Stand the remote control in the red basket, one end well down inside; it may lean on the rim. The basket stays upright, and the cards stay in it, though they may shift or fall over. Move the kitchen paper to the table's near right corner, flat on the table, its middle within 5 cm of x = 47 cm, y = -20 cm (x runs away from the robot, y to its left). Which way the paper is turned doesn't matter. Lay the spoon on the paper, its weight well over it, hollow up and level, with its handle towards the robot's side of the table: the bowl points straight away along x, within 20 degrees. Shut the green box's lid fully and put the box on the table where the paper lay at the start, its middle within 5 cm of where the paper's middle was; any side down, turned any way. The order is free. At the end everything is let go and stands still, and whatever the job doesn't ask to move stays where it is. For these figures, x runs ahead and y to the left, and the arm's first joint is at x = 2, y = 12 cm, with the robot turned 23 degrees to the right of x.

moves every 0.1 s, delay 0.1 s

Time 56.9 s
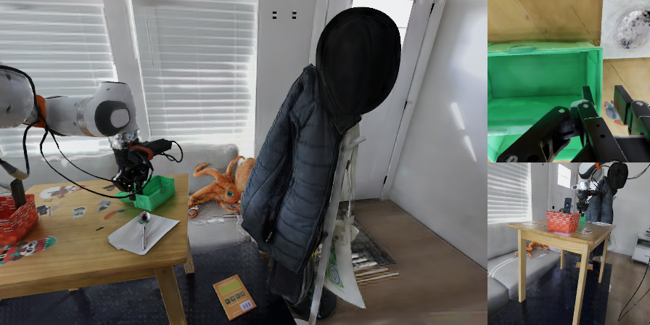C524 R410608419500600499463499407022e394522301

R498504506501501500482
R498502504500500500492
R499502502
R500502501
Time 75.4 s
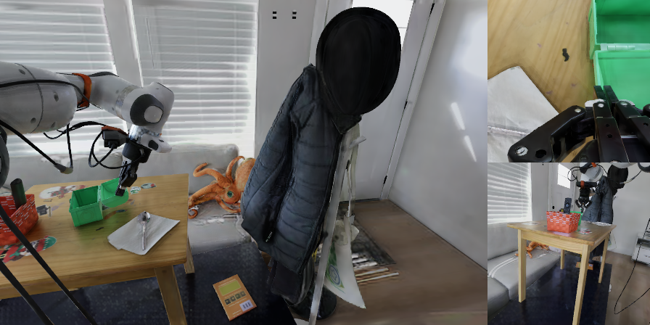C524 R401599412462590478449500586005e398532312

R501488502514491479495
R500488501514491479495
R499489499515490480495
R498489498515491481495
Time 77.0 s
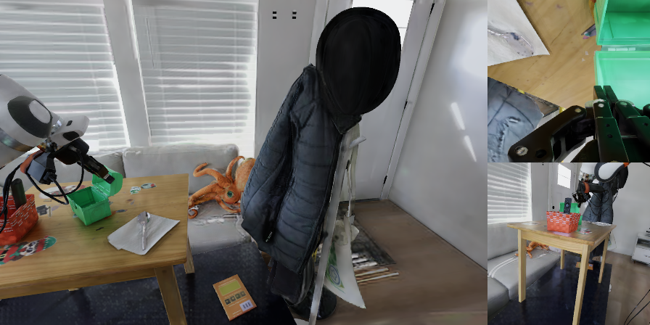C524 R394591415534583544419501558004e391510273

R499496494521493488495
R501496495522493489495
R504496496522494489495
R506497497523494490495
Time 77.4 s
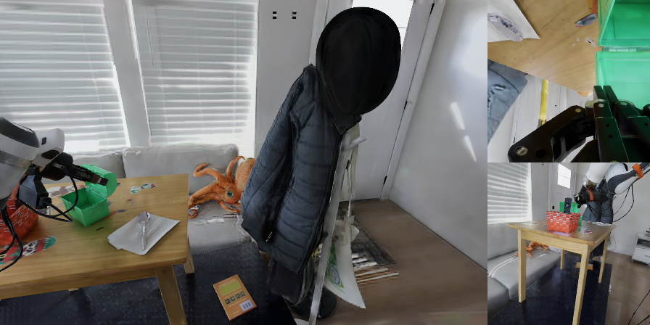C524 R390591413538563568412502548004e394509266

R507498498523495491495
R507499500523495491495
R509498502516498495495
R511498504510501498495
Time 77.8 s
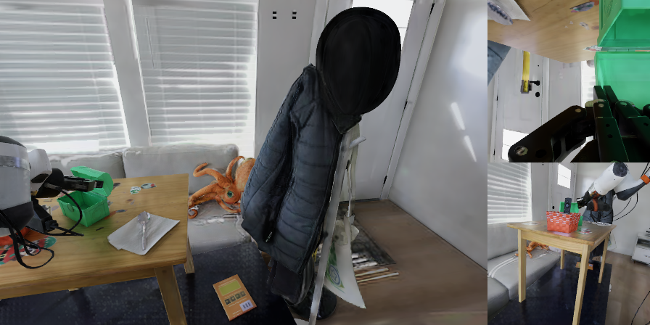C524 R389592411536543583408502539004e394508262

R512497506505504500495
R512497507503504500495
R513497508503505500495
R513497508503505500495
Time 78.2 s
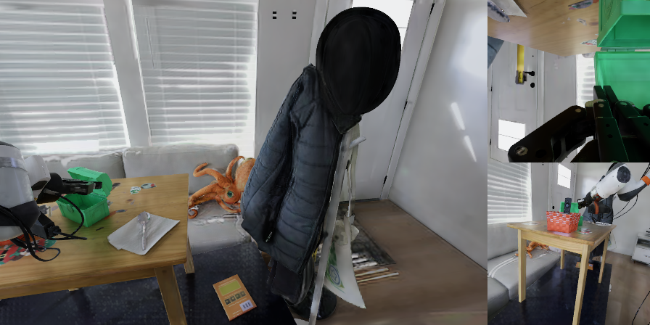C524 R389592410535541584407501538004e394508262

R512497508502504500495
R511497508502503499495
R508496507
R504496507
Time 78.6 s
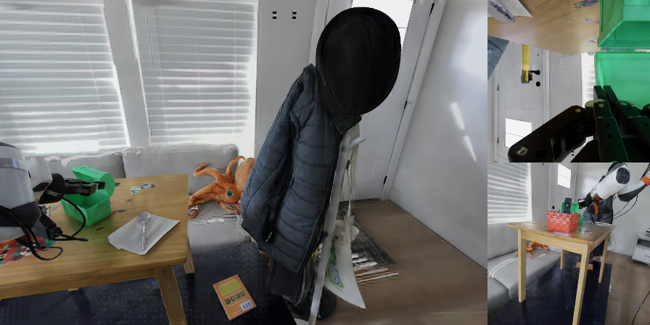C524 R391592411538540584409500541004e394508262

R500496506
R498496506
R498496504
R498496503
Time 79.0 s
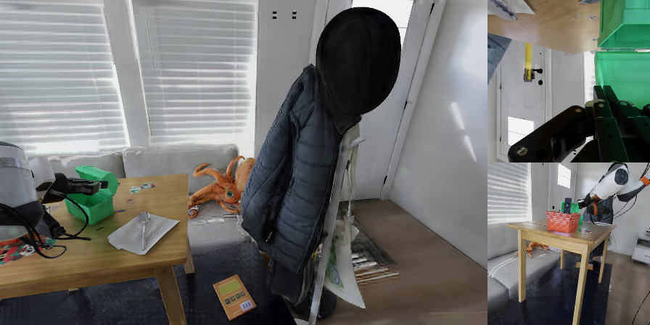C524 R392592412539539583409501542004e394508263

R498496501
R498497500
R499498499
R499498499
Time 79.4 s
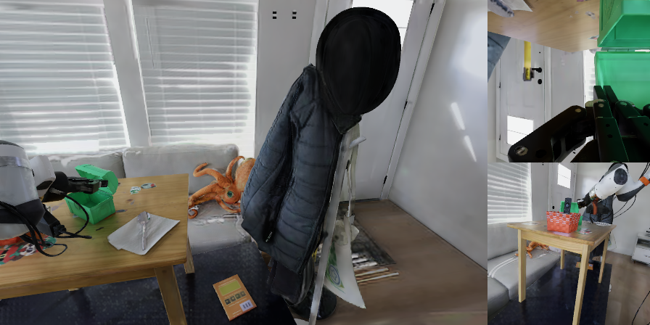C524 R392591413538539584409501542004e393508264

R499499499
R499499499
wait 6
R499499498500500501517
R499499498500500501517
R500499498500500501516
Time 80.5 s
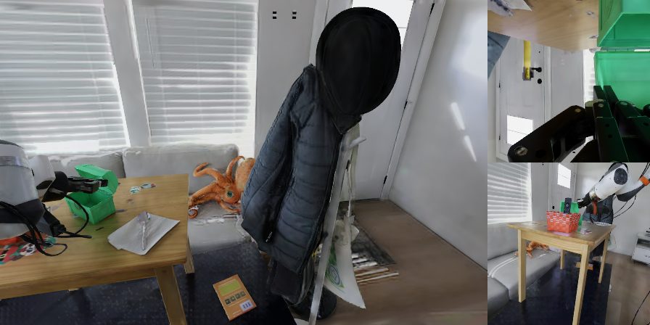C524 R392591413538539584409500541009e393508263

R500501498499500500508
R500503498
R500504498
R500504498
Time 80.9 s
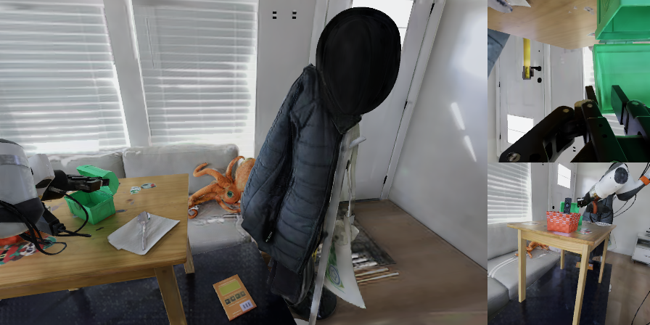C524 R392590413538538584409500541022e394508263

R500504498
R500504499
R501503499
R501502499
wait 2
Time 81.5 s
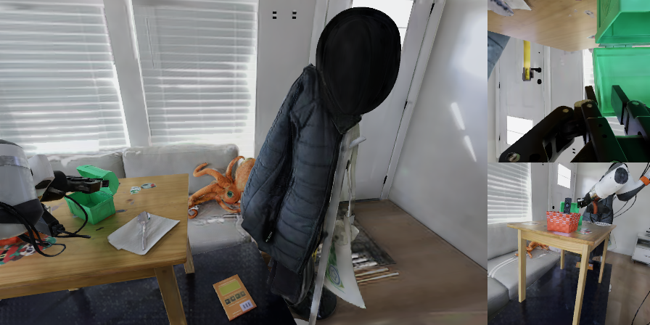C524 R392591412538539584409500541022e394508263

hold
hold
R497495495497502502500
R493489489494504504500
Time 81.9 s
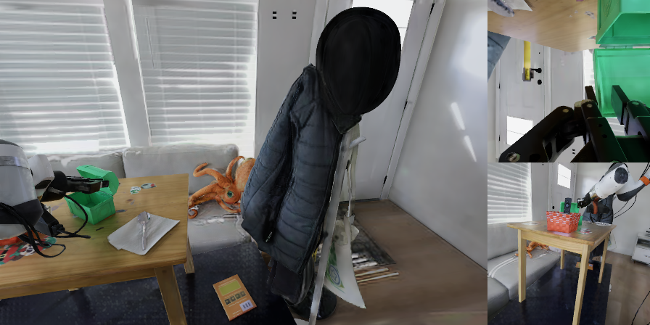C524 R392591412539540583409500542022e394508262

R490483484492504505500
R487477481491504505500
R489472486487503507500
R492471491484503508500
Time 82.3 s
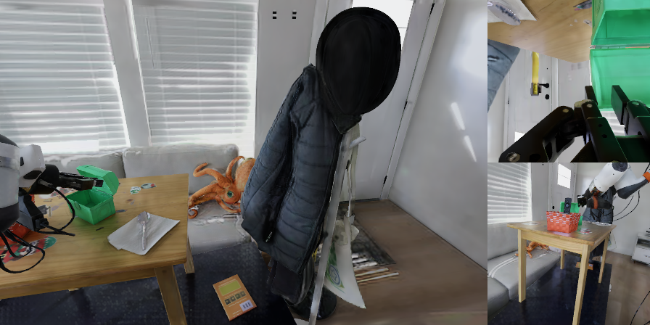C524 R388587408539552576412499547022e395508259

R496471504481502509500
R500471516479501510500
R505480532479501509500
R508489545480501508500
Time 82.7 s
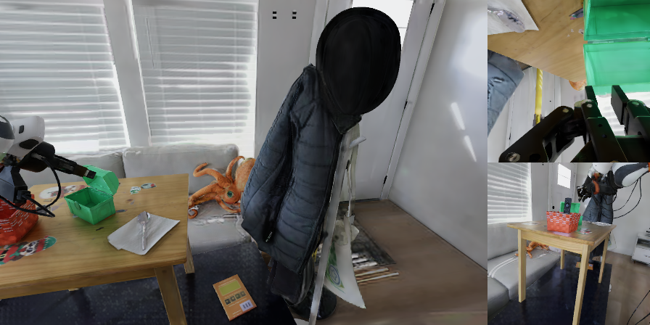C524 R387580407533569564412498548022e396508257

R507497548483501506500
R506504554483501505500
R506506556483501505500
R506505556484501505500
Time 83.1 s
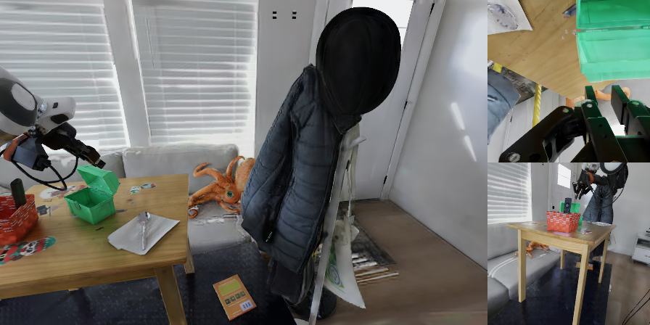C524 R389578417524583551412497547022e393509268

R506516552487501503500
R505527547489501501500
R505527534492501500500
R504533524494502499500
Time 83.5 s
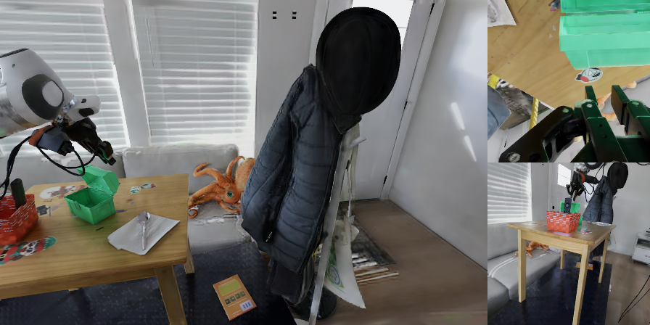C524 R390583431519590540412497547022e387513284

R503536516496502498500
R498524501498502499500
R492511491
R489497482
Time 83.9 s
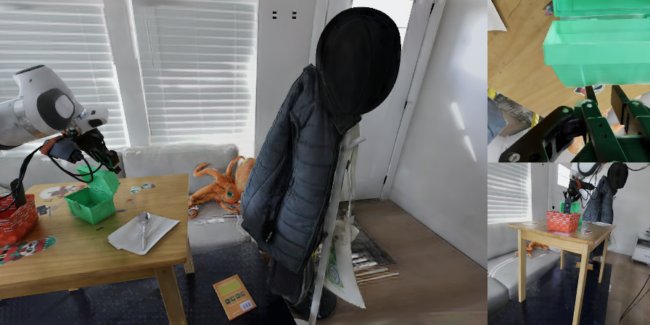C524 R390591433520591537412500547022e385516289

R486488475
R484486469
R485487463
R485494459499503499500
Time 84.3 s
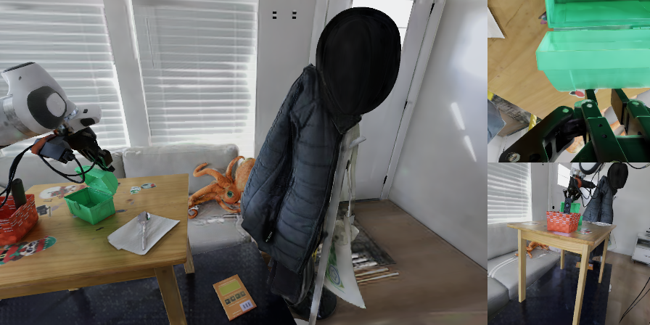C524 R386588429518591538411498546022e386514286

R485500457499503498500
R486508458499503498500
R487513459499503498500
R488518462499503499500
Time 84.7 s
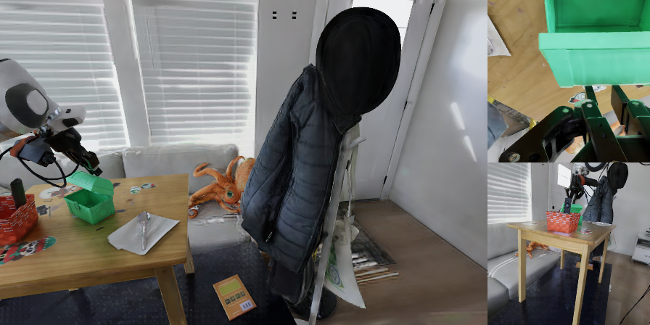C524 R380588419519591538411499546022e388511278

R490521465
R494515475
R497509484
R500482492502502499500
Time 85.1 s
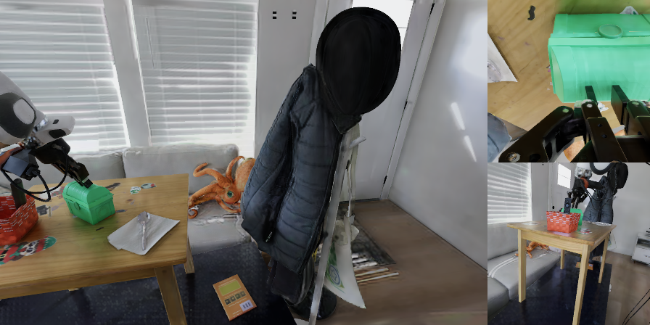C524 R377593412519591536412499547022e389510274

R502460494
R502462496
R503470495
R502485496
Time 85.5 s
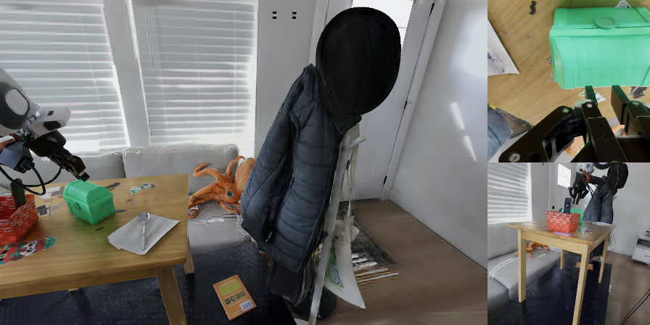C524 R377584411518591539412497547022e391509271

R502496497498502498500
R501500498498502497500
R501500499498502497500
hold
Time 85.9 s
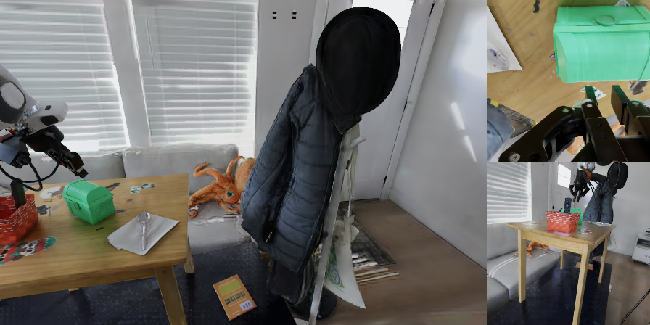C524 R377583410518591537412499547022e391509270

R502498502
R503499503
R502500503
R501501503
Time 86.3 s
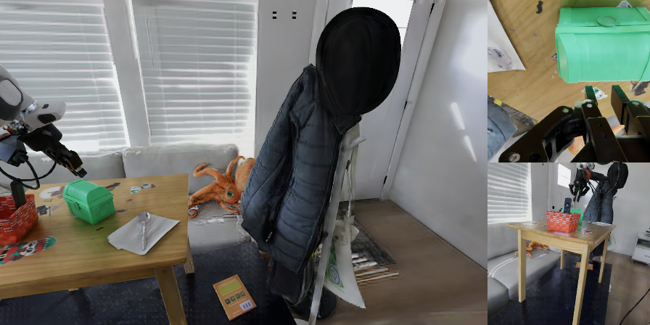C524 R377583410520591537412500548022e391509270

hold
hold
hold
hold
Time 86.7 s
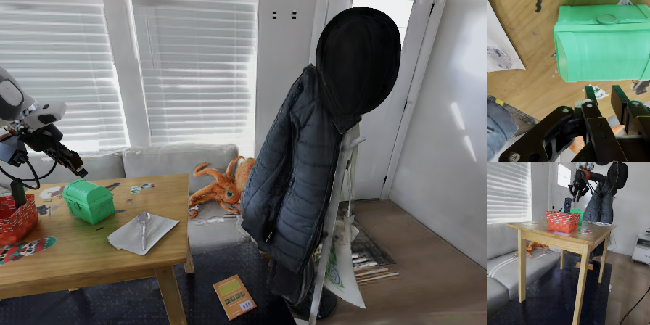C524 R377583411521591537413501549022e390509271

hold
R503491500495500503540
R504483500490500506540
R504476502486499509540
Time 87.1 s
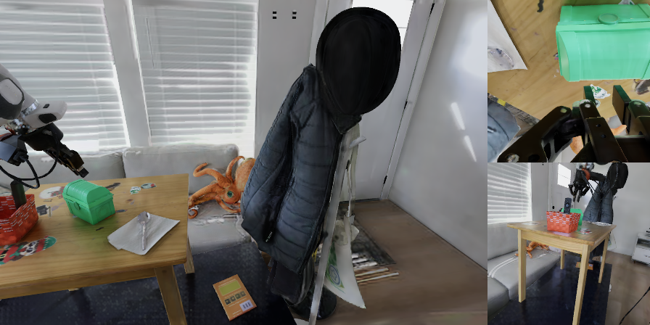C524 R378581410521592533414501550034e390510272

R503473506485498511540
R502473509484498511540
R502475511483498511535
R500484512488498508526
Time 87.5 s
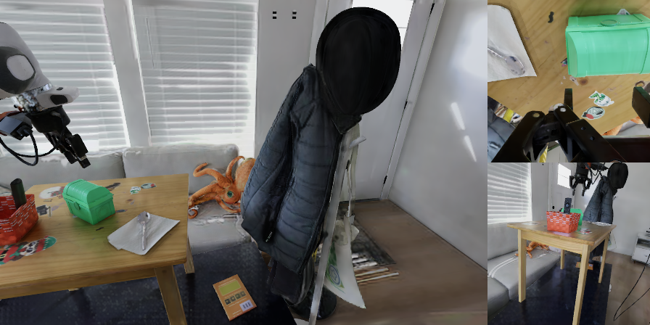C524 R380573409511598518414501551071e389511277

R498492513493497505517
R496499511497497503507
R495501507498497502500
R496500504499498502500
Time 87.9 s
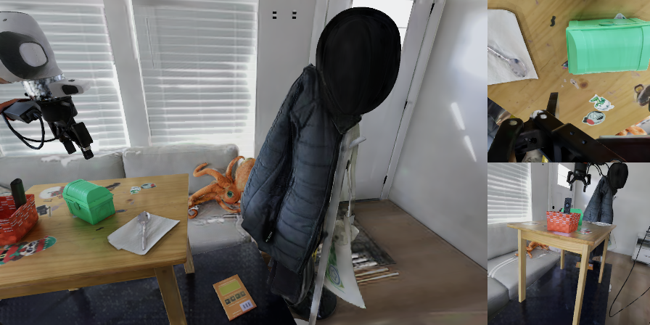C524 R381571411509599512414502551087e387513284

R496499503500498502500
R498499502
hold
hold
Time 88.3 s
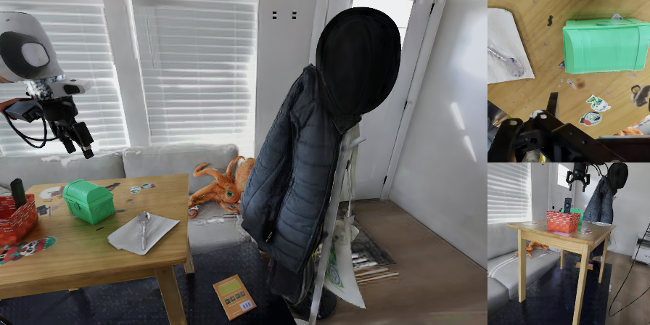C524 R380571412507599512413500550087e386513285

R498501500
R498501500
hold
hold
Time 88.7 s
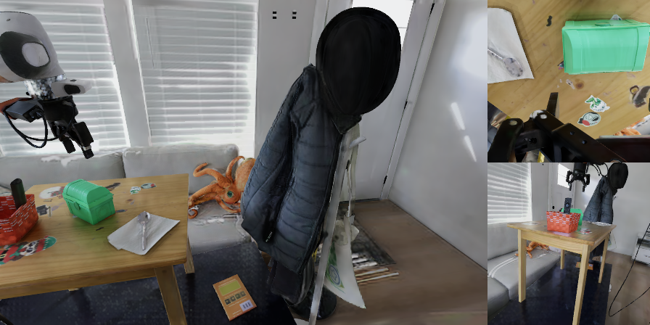C524 R380571412507599512413500549087e386513285

hold
hold
hold
hold
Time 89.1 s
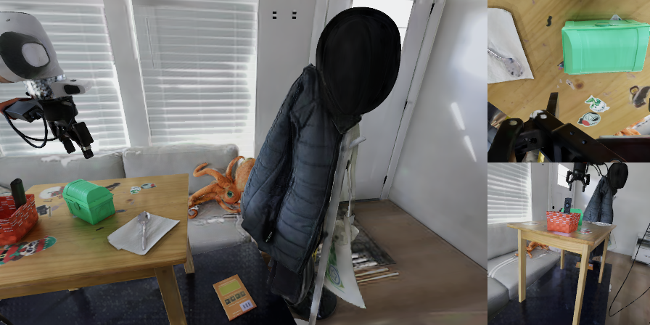C524 R380571412507599512413500549087e386513285

hold
hold
hold
hold
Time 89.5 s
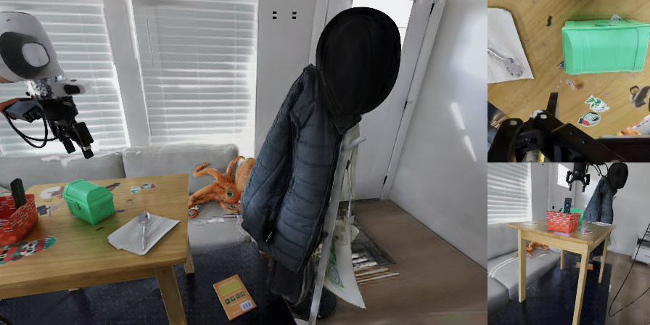C524 R380571412507599512413500549087e386513285

hold
hold
hold
hold
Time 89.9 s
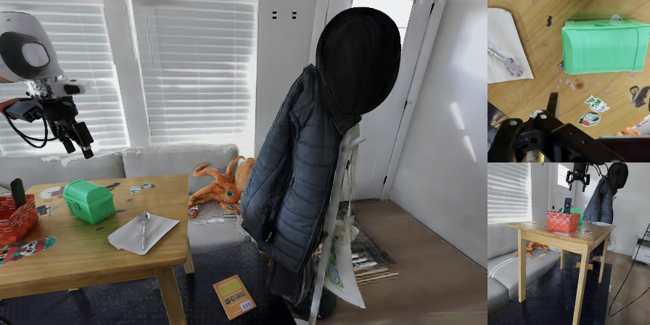C524 R380571412507599512413500549087e386513285

done
